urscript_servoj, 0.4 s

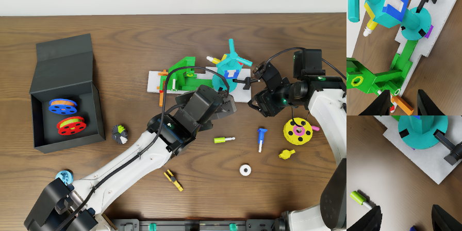R joints -2 97 68 -45 -27 -35, 362 -189 132, 27 44 -86, 63 -75 -19, 46. L joints -46 90 64 -21 -16 37, 339 -22 186, 66 -27 -70, -74 -35 -57, 24. Camera 42 40 915, 33 2 -94, 0 -100 -2
servoj([-0.0337, 1.6924, 1.1900, -0.7866, -0.4721, -0.6107]) # right
rq_move(128) # right
servoj([-0.8051, 1.5768, 1.1193, -0.3626, -0.2808, 0.6373]) # left
rq_move(189) # left

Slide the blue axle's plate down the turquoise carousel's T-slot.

servoj([0.0736, 1.4668, 0.9564, -0.6964, -0.2502, -0.2886]) # right
rq_move(126) # right
servoj([-0.7228, 1.3299, 1.0118, -0.5135, -0.2444, 0.5055]) # left
rq_move(188) # left
